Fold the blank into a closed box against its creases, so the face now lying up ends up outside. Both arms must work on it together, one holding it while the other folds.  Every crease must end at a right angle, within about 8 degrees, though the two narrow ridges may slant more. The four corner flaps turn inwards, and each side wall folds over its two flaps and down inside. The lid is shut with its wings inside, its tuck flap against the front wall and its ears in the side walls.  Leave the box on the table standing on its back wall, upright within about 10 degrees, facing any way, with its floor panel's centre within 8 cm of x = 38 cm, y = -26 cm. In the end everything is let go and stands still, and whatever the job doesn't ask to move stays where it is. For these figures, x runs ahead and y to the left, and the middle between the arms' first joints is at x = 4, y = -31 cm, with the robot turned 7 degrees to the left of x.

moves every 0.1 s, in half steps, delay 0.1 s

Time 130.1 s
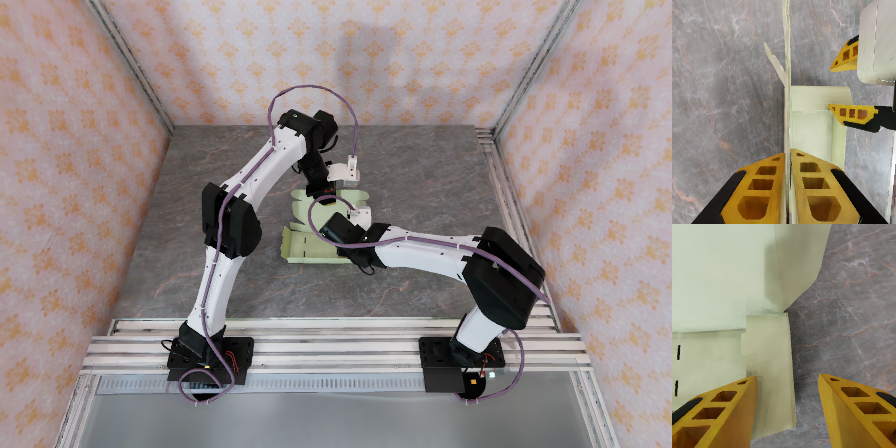C560 R514698351499583555600502498044 L497682372535592483502481402001

R503542500489496491500
R501540499490496493500
R501534499492496494500
R501530499492496494500
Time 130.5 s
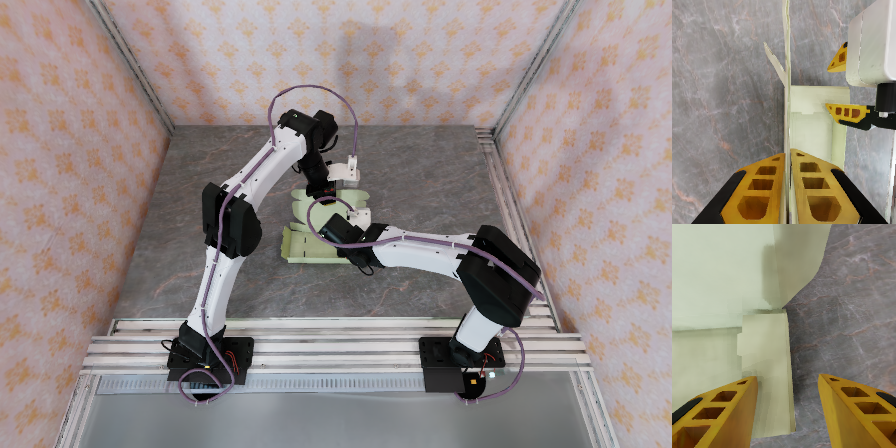C560 R514700351500584555600501498044 L497682372535592483502481402001

R503530497492496494500
R503530497490496493500
R503530497490496493500
R503526497492496494500
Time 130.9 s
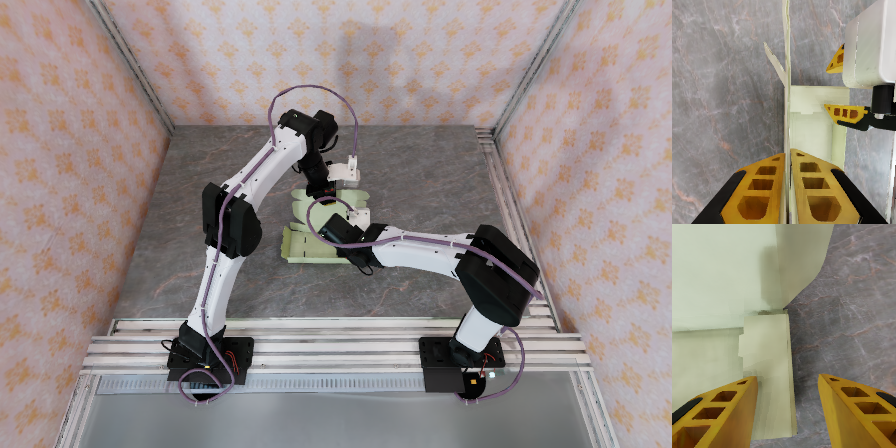C560 R514701351501584554600500498044 L497682372535592483502481402001

R500514497493496498500
R497504497
R497502497
hold
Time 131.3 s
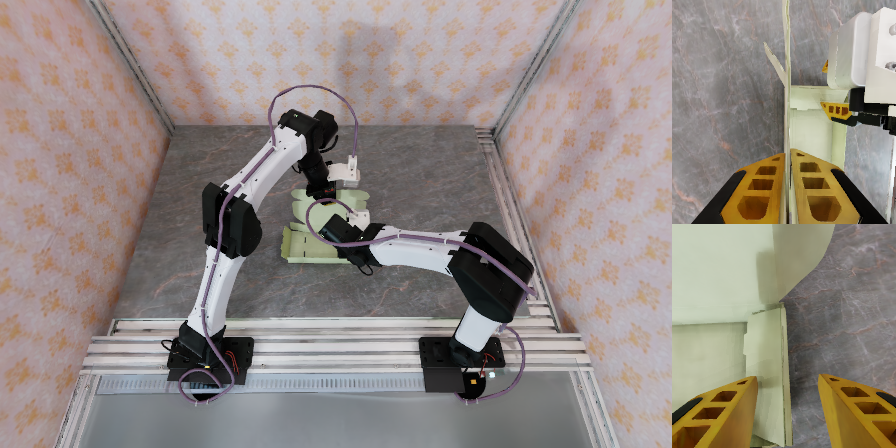C560 R514703351502586551600498499044 L497682372535592483502481402001

hold
hold
hold
R501506501503500500481
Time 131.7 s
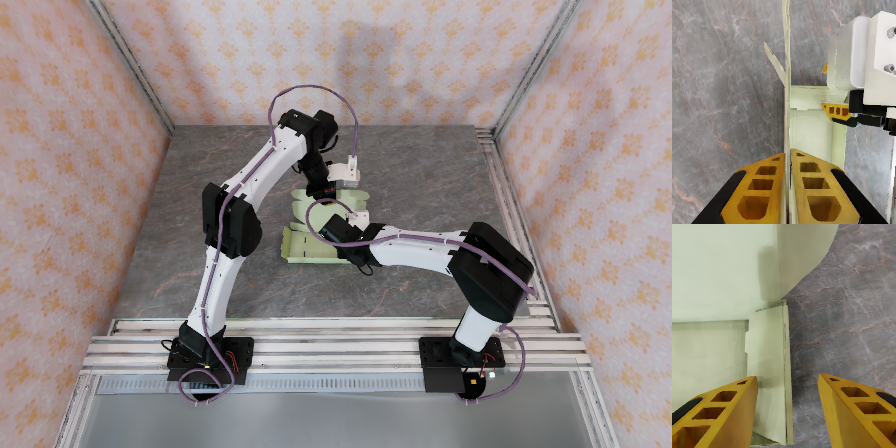C560 R514703350501586551600499500044 L497682372535592483502481402001

R501510501503500500481
R501516501504500499489
R504522502
R504518502
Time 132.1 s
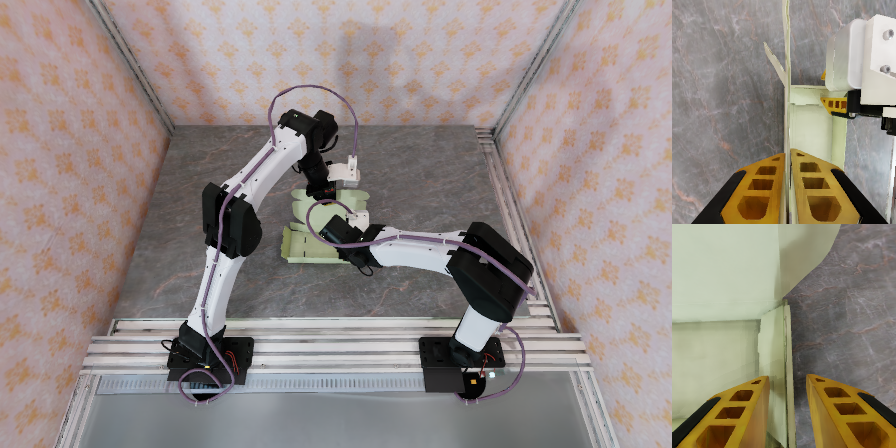C560 R514705351501586551600499500026 L497682372535592483502481402001

R504512502504500499487
R503504503504500499487
R503502503504502499480
R504500502504502499486
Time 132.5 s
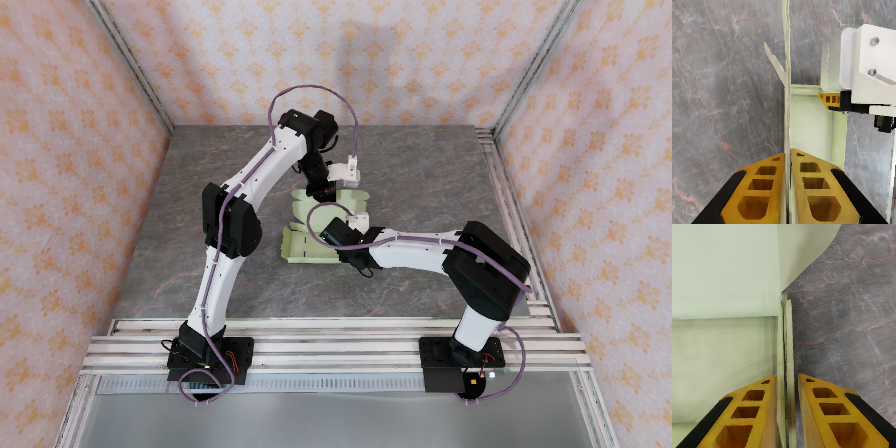C560 R514706350500586552600499500010 L497682372535592483502481402001

R504500502503502500494
R504500502503502500495
R504500502503502500495
R504500502
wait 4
R504500502
hold
hold
hold
L500500497
L500500494
L499500493
L500500492
L500500492
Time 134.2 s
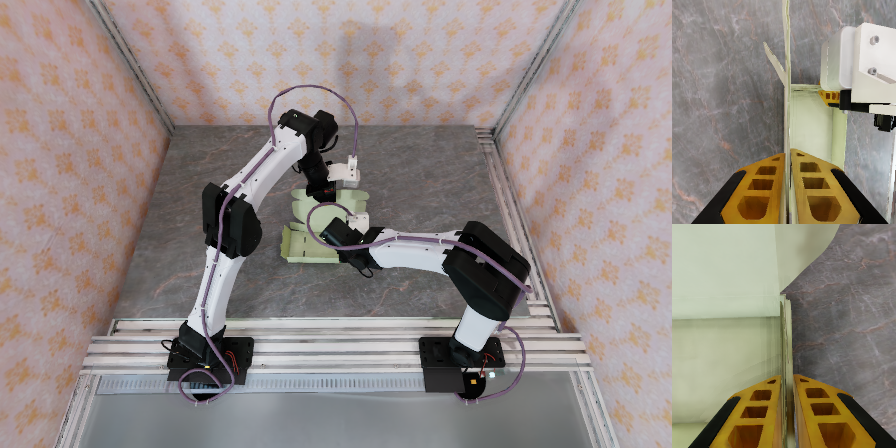C560 R514706351500586552600499500006 L497682372535592483501481402001

L500500492
L500500492499500499523
L500500492499500499523
L502496493501500499515
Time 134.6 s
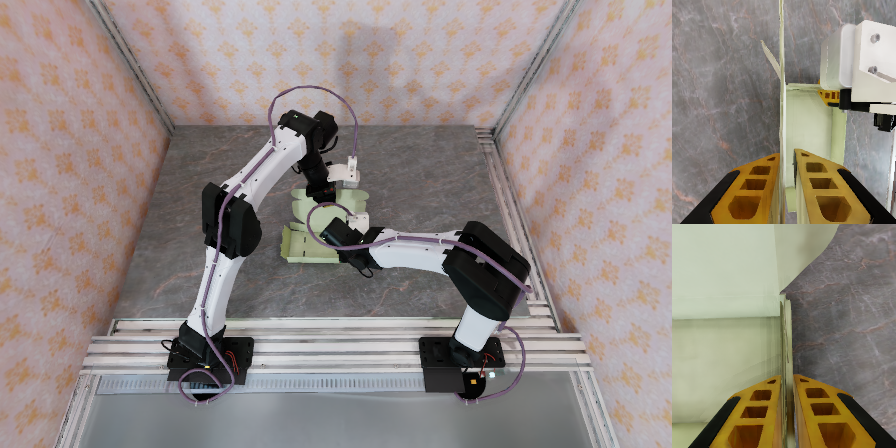C560 R514706351500586552600499500006 L497683371534592482502480402015

R504500502 L504486502504502496500
L506480506509502495500
L504478507509500495500
L504480507509500495500
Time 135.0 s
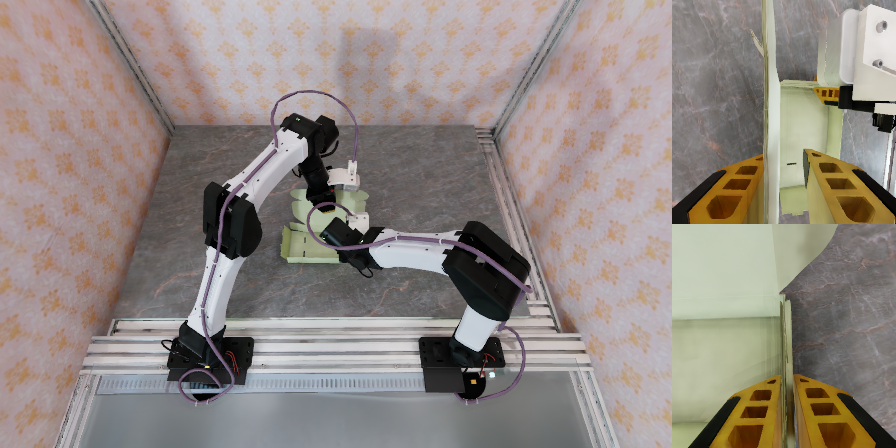C560 R514706351500585552600499500006 L497684370534592481502479402023

L503484506504500496500
L493472507
L483458511
L476452509497500491500
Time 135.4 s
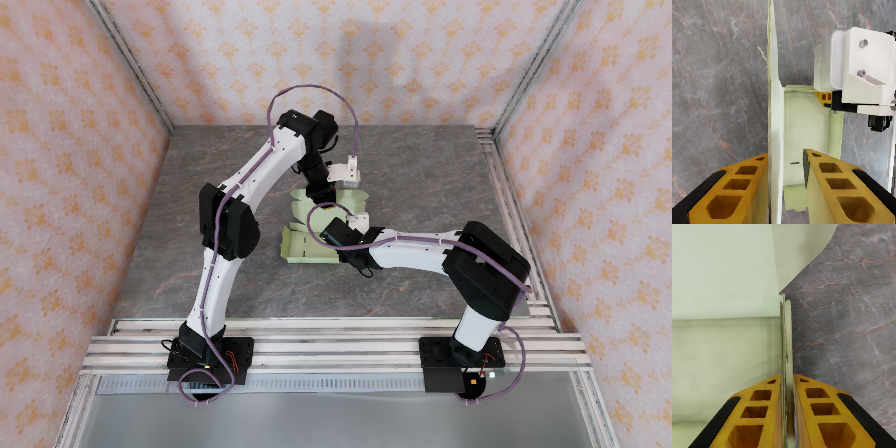C560 R514706351500585552600499500006 L498678371537592485502484401023

L465476501489498486500
L455504493481498480500
L461490494485496467500
L474464502498496455500
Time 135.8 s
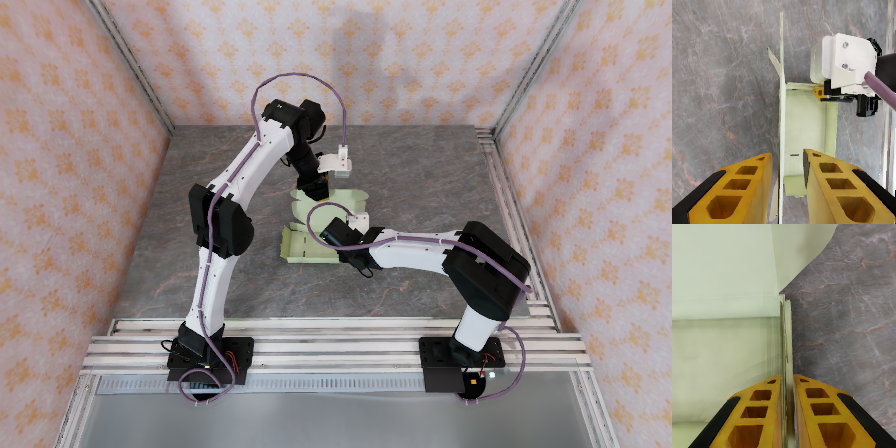C560 R514706351500585552600499500006 L492674372542589484504480402023

L486452508505498448500
L491452514505498445500
L491460517504498446500
L498474513502500459500
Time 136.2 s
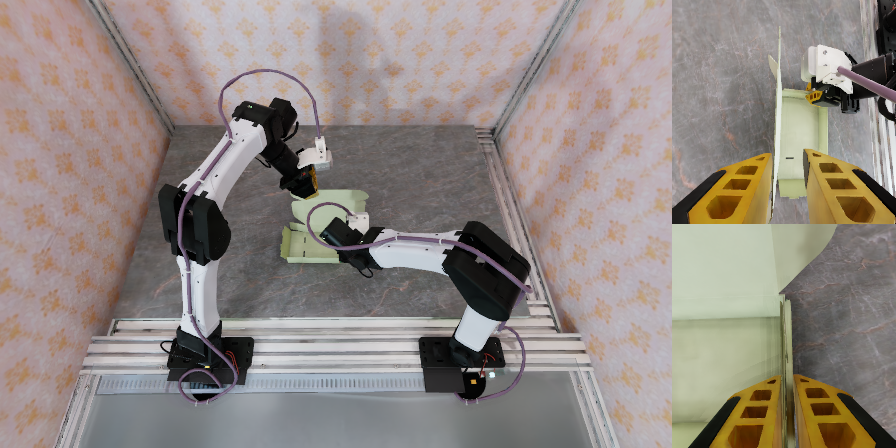C560 R514706351500585552600499500006 L487668372562577486504479402023

L505482509503502472500
R508500506503500503495 L493478484508502479491
R513500510503500506495 L471472461513498482491
R514500514503500509495 L456466448514494483495
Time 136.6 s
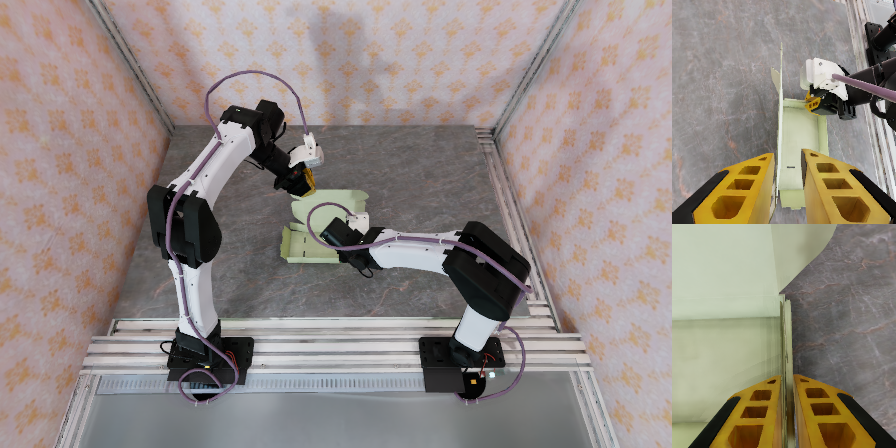C560 R514706351500585552600500501006 L485667371569571487504479402017

R521498522501500513495 L448478464523490481493
R525498523500500517495 L448506475527488479493
R524498519498498516495 L459548495526488481495
R520498515497496514495 L471568514526488481500
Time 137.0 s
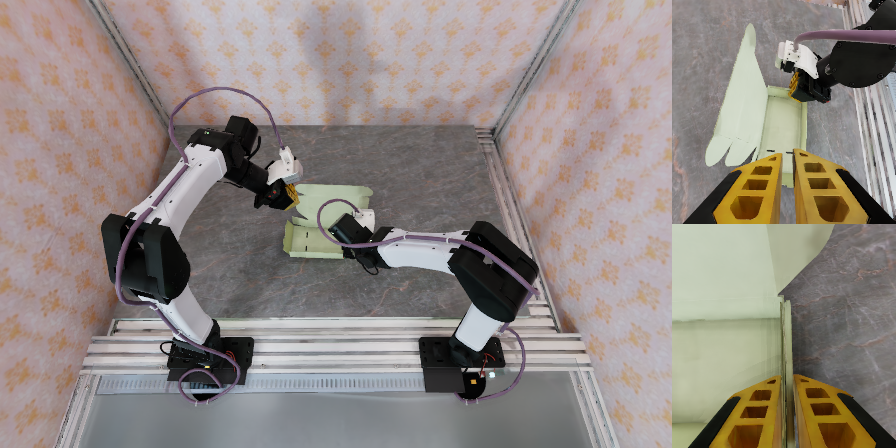C560 R516707354495584554600507500006 L476666360573568497510486402005

R514496509497496511495 L484566532527490482500
R510496502497496508495 L492542535524492485500
R508496500497496508495 L504526535522494485496
R508496500497496508495 L511518531520496486500
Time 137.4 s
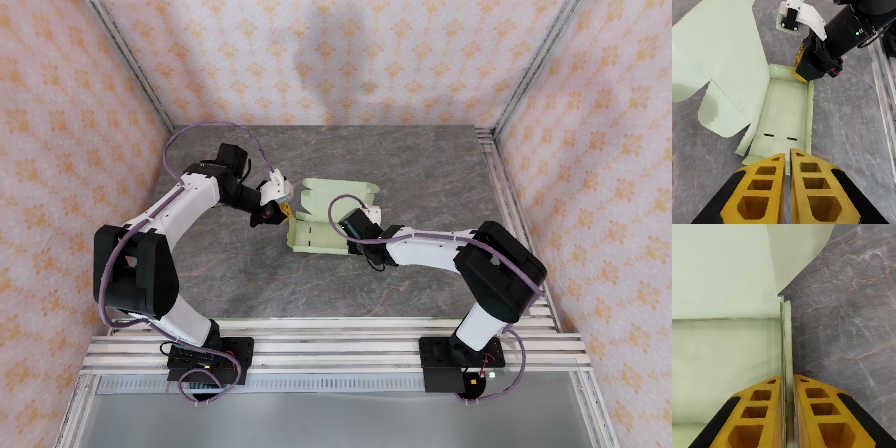C560 R518707357490583555599512500006 L472678360575565506514493401001

R508496500497496508495 L512522521514496486500
R508496500496496507495 L512522519512496489500
R507496499497496506495 L512514516509496489500
R506496497497496506495 L512508516509496489500
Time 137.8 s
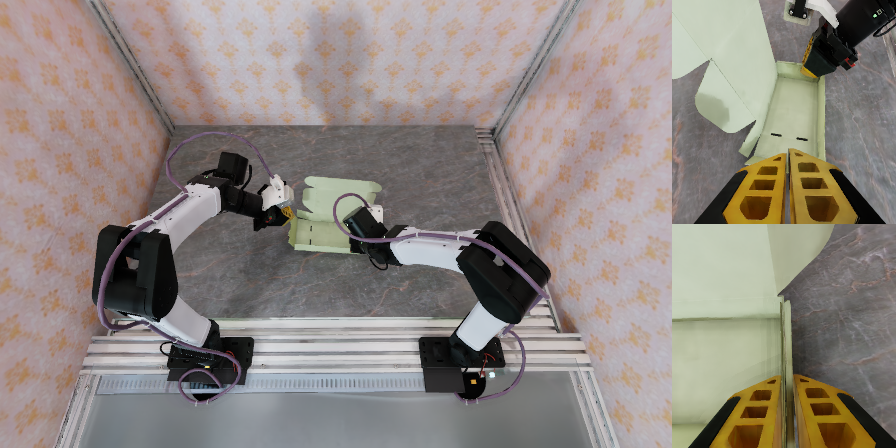C560 R519707358487583555599515500006 L472683362577563513517499402000

R506496497497498506495 L512508513507498490500
R506494497497498506495 L513510510506498492500
R506494497497498506495 L513510507506500492500
R506494497497498506495 L511510506504500493500
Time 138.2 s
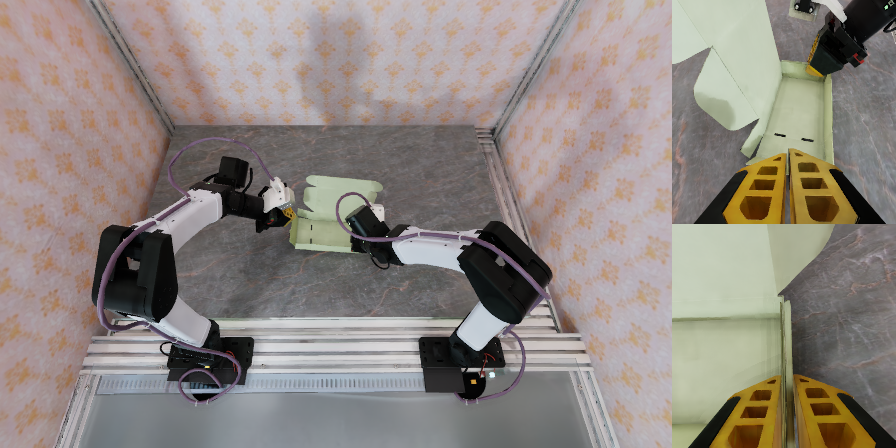C560 R520707358486583554599516501006 L473685363578561516519501402000

R506496494 L508506506504500493500
R506494494 L508502506503500494500
R504494493 L507500504
R504496493 L507498504
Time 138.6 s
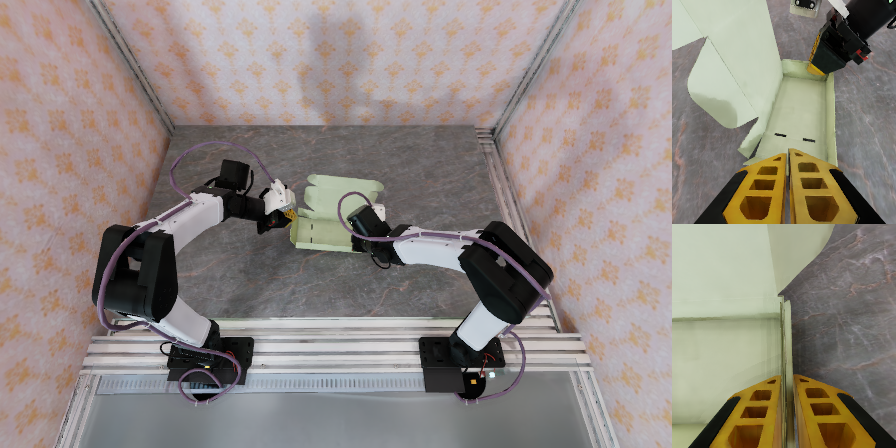C560 R520707359485583554598517501006 L473686364578560517520502402000

R503496494 L506500503
R503496494 L506500503
R502496496 L504500502
R500496494 L506502500
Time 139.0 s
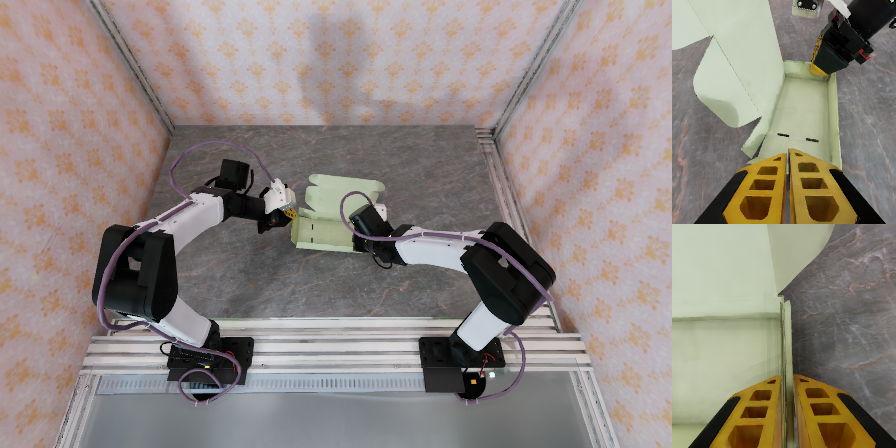C560 R520707358484583554598519501006 L473685364578559518520503402000

R500496497 L504502499
R499496499 L503504497
R497496500 L501506499
R497498500 L499506499
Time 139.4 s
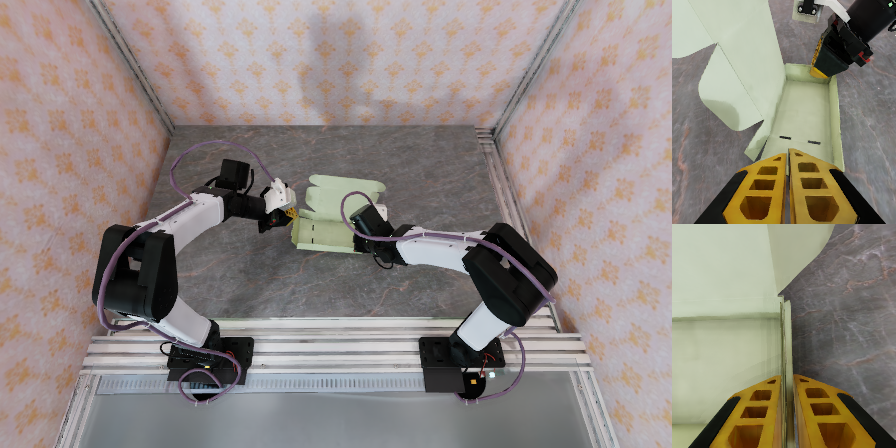C560 R521706358484583553598518501006 L474685364579558517519503402000

R496498501 L500506500
R497498503 L500506500
R497498503 L500506500
R497498503 L500506500
R496498501 L500506500
R497498503 L500504500
R497498503
R499498501
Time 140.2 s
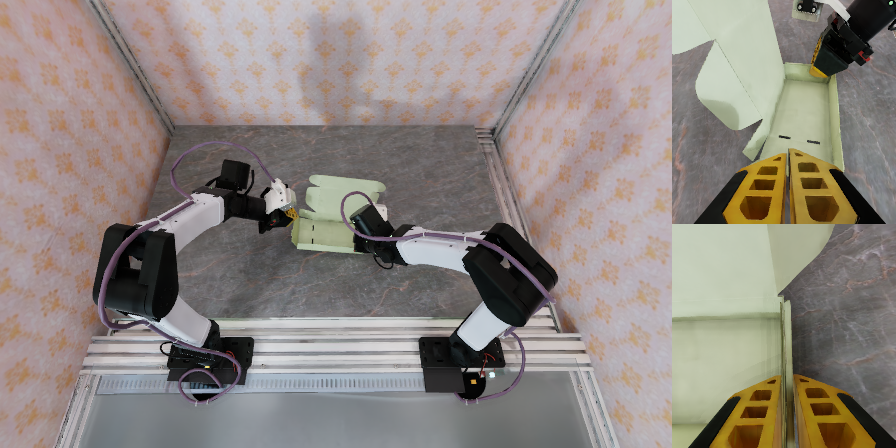C560 R521706358484583553598518501006 L474686364579558517519502402000

R497498503
hold
R500498503
R499498501
hold
R499498501
hold
L496518504499502499500
R500498503 L493534507499504496500
R499498501 L484550510499504496500
L479554509502504496500
L470544515507502496500
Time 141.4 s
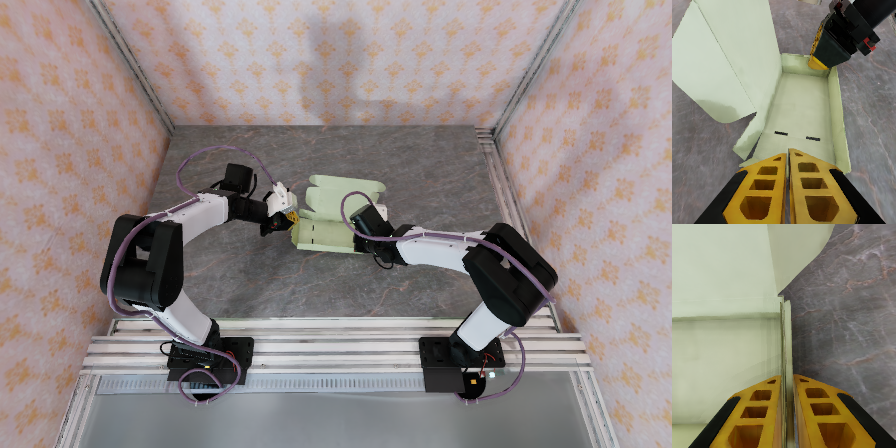C560 R521706358484583553598518501006 L474692364580559513518497402000

R500498503 L470534518510502496500
R500498503 L474530525511504497500
L477530531509504497500
L485520525509504497500
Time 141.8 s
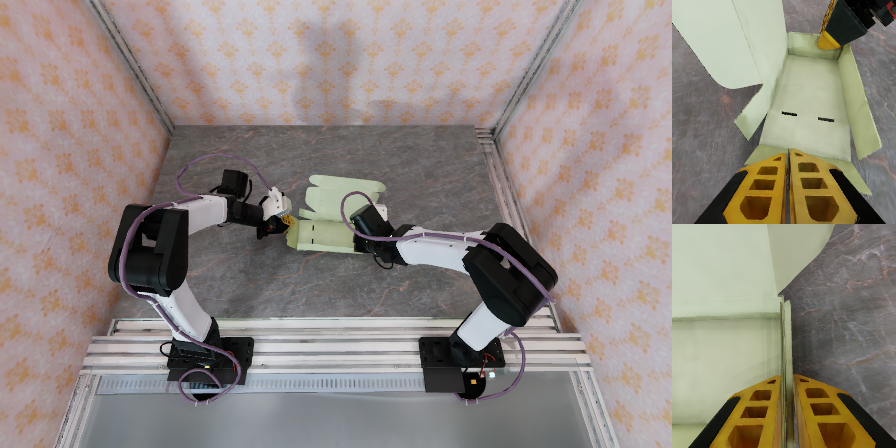C560 R521706358484583553598518501006 L470700366580558513519497402000

L491500522511504497500
L498474544514504497500
L500464566513504496500
L501462579510502496500
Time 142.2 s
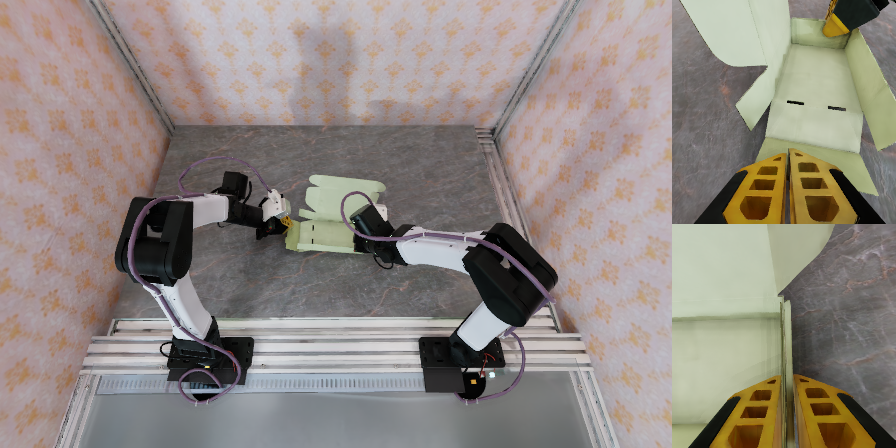C560 R521706358484583553598518501006 L469703369580558513518498402000

L500468572
L512486538
L527498513
L540506495
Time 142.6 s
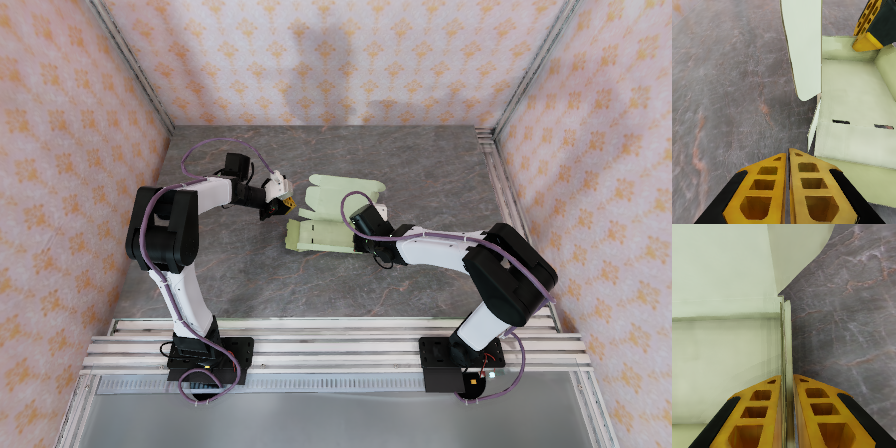C560 R521706358484583553598518501006 L470698381581557516518503402000

L548508495
L534510501
L513510505
L498508483498494504500
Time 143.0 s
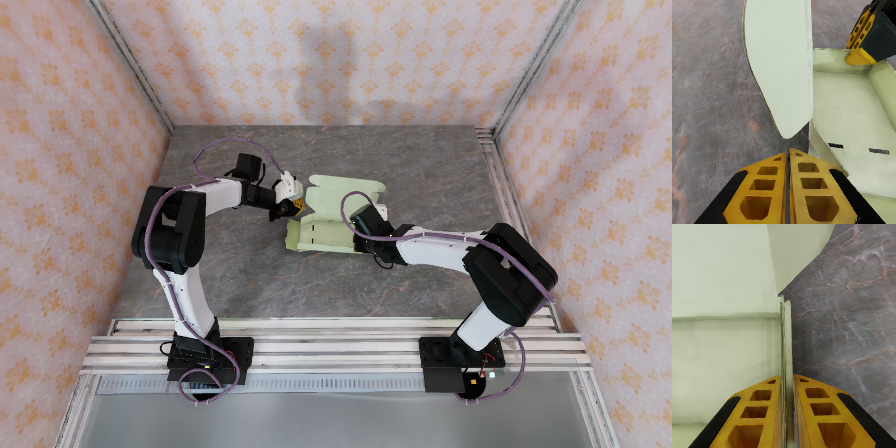C560 R521706358484583553598518501006 L478698379582555513515501401000

L497506459498496504500
L500502448501496504500
L509478458508496503500
L519464479516496502500
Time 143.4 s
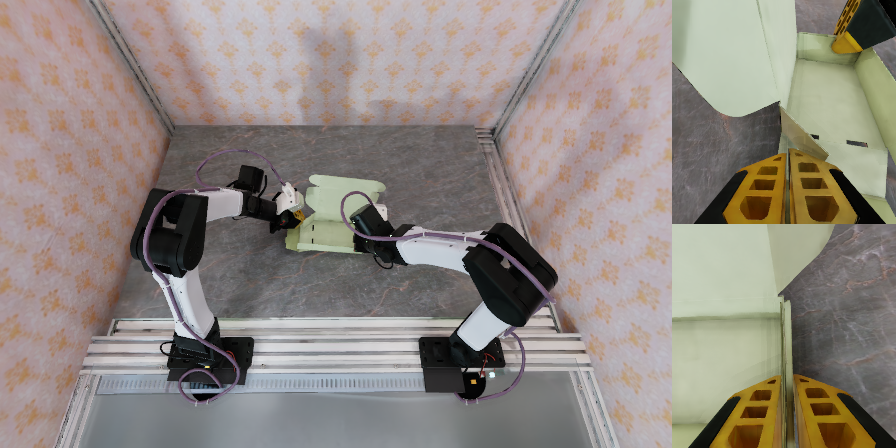C560 R521706358484583553598518501006 L478704371581557510516494401000

L521466491516496502500
L521476499513496502500
L521482505510494502500
L513482510510494502500
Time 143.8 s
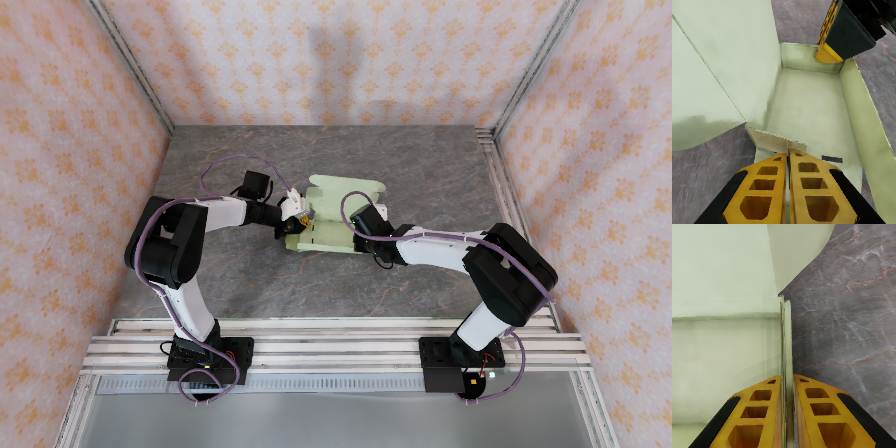C560 R521706358484583553598518501006 L482702366582557510515496401000

L503478514511494500500
L495478515511494500500
L494480514510496502500
L481478507511496503500
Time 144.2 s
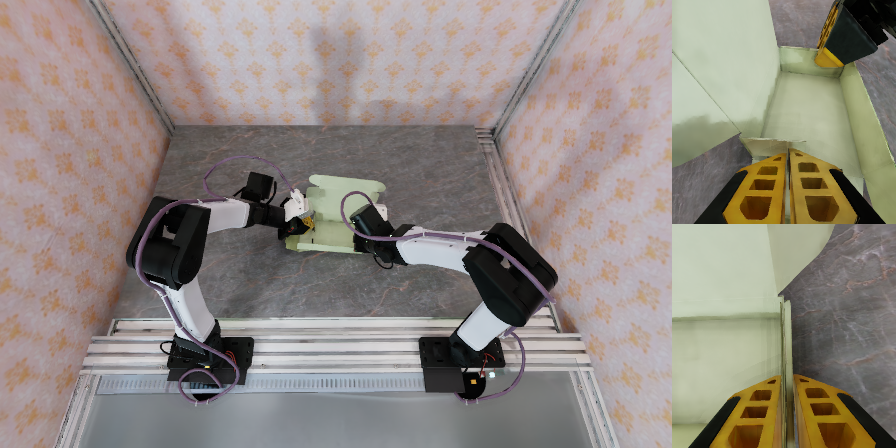C560 R521706358484583553598518501006 L484702366582557511516496401000

L473476504511496503500
L470478495510498502500
L468484495507498502500
L470488492
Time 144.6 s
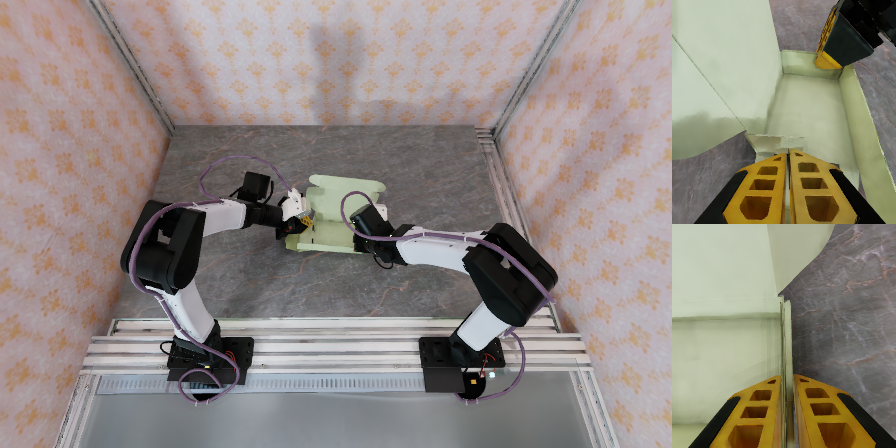C560 R521706358484583553598518501006 L482700366582556513517499401000

L473490490
L476486487
L475486485
L480486485
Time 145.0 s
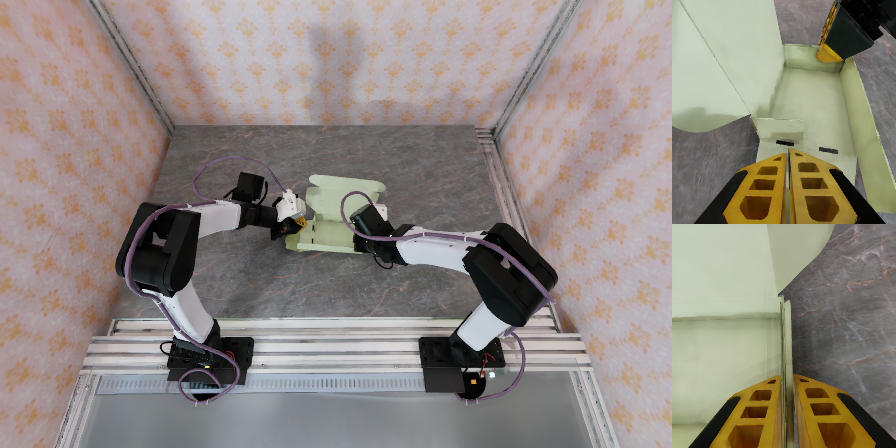C560 R521706358484583553598518501006 L479700366581557515518500402000

L486488488
L492488489
L493488490
L493488490
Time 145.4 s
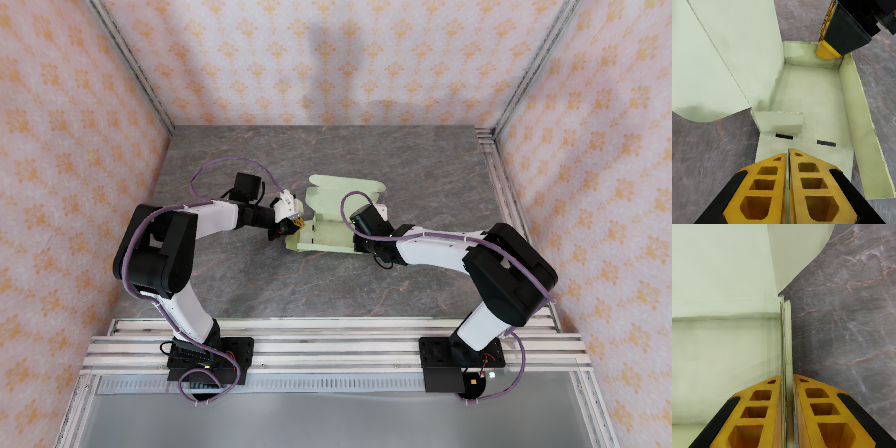C560 R521706358484583553598518501006 L478700365580557515518500402000

L493488490
L496488493
L497492494
L500498497
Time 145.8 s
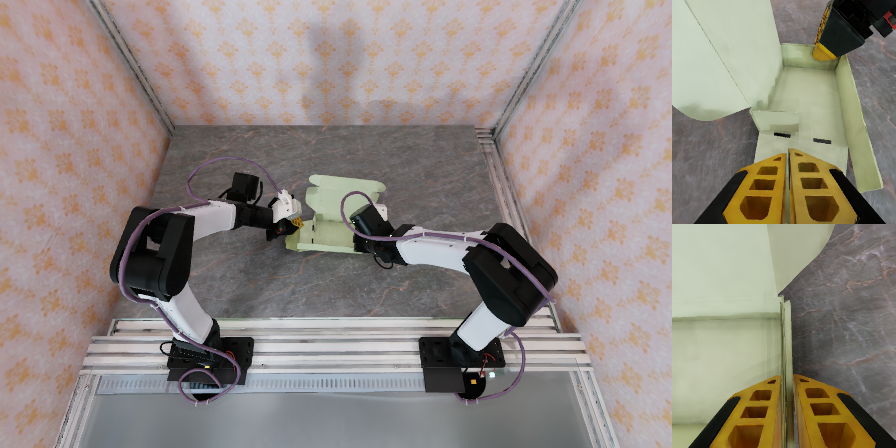C560 R521706358484583553598518501006 L477698365581557515518501402000

hold
hold
hold
L488498484
L474494467499500501500
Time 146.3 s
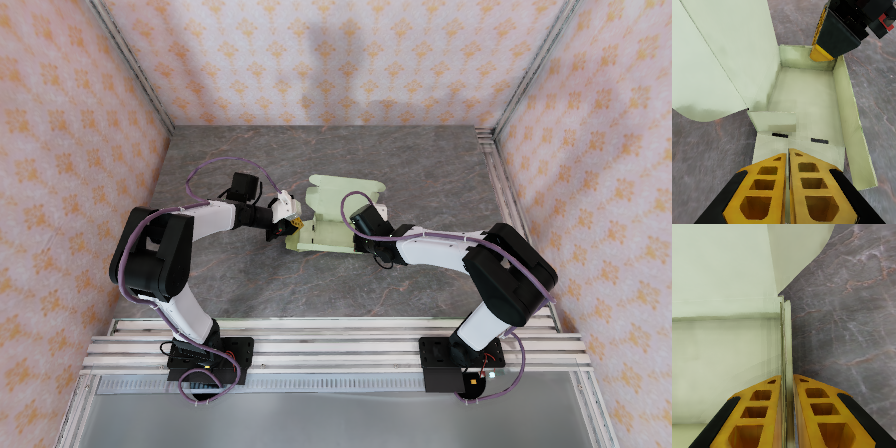C560 R521706358484583553598518501006 L477698364581556514517500401000

L463490453
L461488448
L474494441
L487502435497502503500
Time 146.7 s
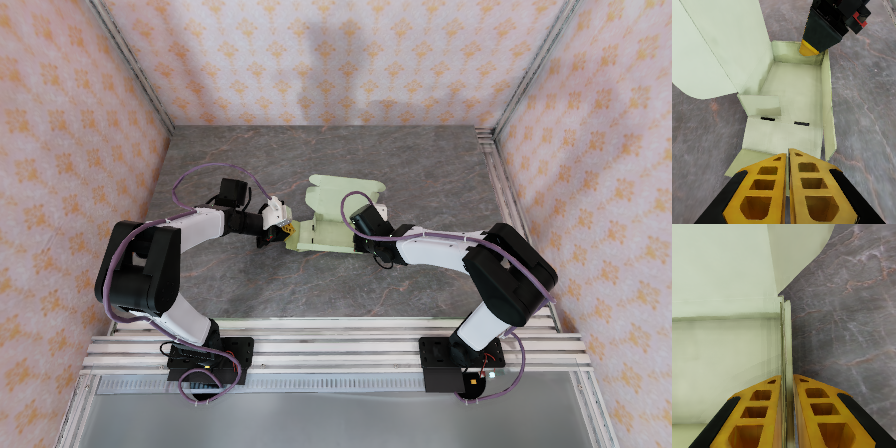C560 R521706358484583553598518501006 L470696356581557516518501402000

L494506433
L497506436
L514510459
L532514481
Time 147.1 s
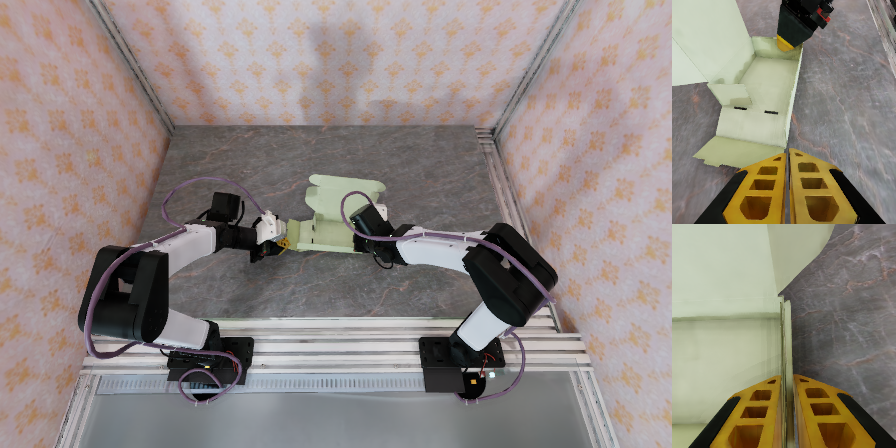C560 R521706358484583553598518501006 L469696347581557515518501402000

L545518501
L546518514
L531518520500492503500
L515518522500492503500
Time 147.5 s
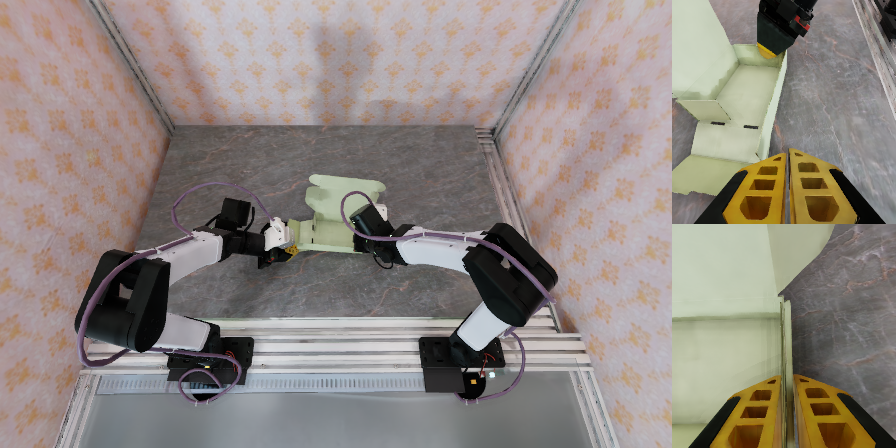C560 R521706358484583553598518501006 L475696344582556511514500401000

L505518537498492504500
L505516548500492506500
L511514561500494506500
L518504571506494503500
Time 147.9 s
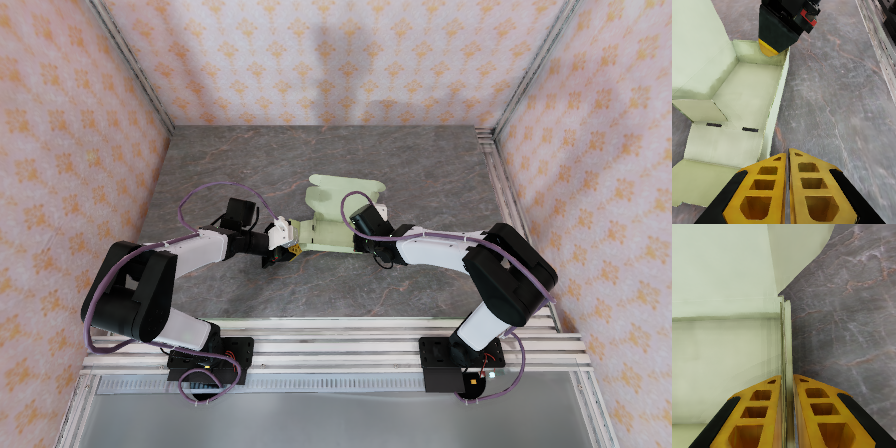C560 R521706358484583553598518501006 L477699346582557511515497401000

L526504567506494503500
L529506556506494503500
L527506546504494504500
L526506539504494504500
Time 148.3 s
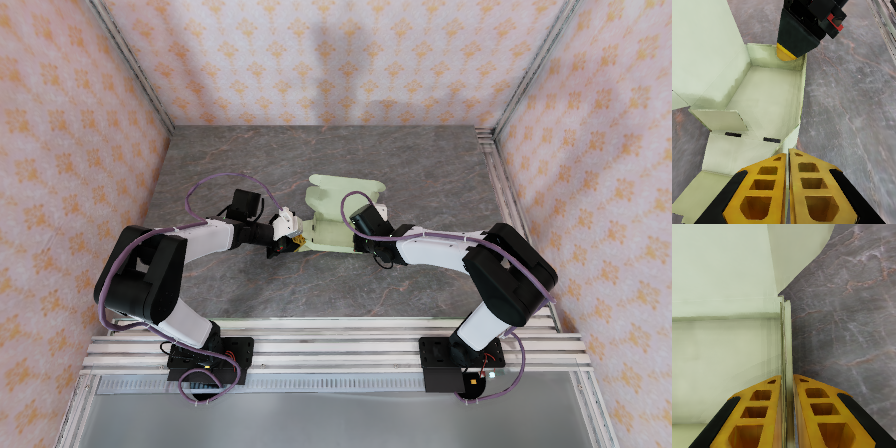C560 R521706358484583553598518501006 L480699352582556511515498401000

L518506536504494504500
L511506531504494504500
L509506530506494503500
L508506528506494503500
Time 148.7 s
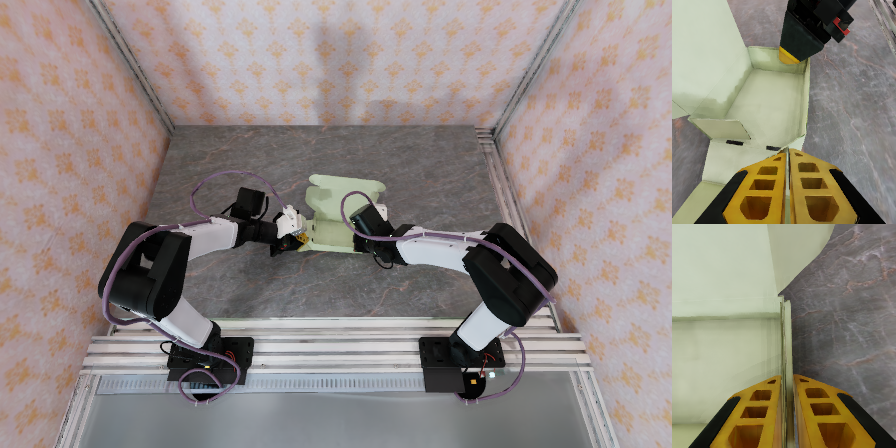C560 R521706358484583553598518501006 L481699353582556511515497401000

L478486535506494503500
L450466540504494504500
L446466533504496504500
L459474515
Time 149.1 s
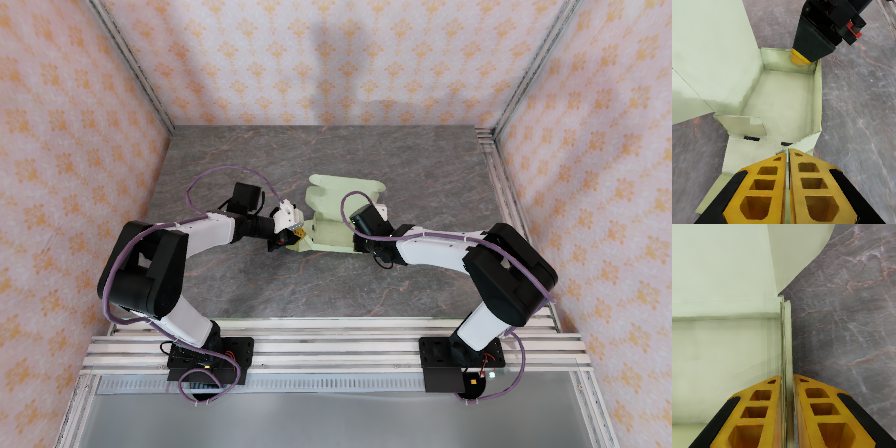C560 R521706358484583553598518501006 L477696358581557515519500402000

L480482491499506501500
L487482490499508499500
L489476497501506499500
L486474503
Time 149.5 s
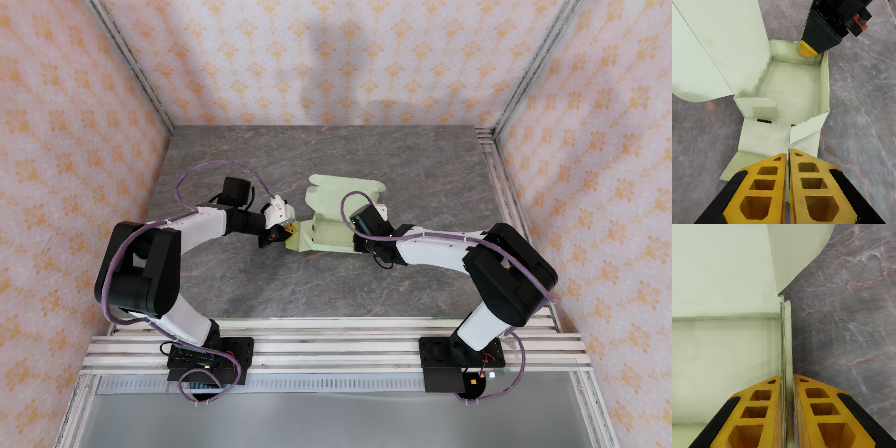C560 R521706358484583553598518501006 L472695358580559514519499402000

L492476500
L496478498
L500480500503504497500
L501480501
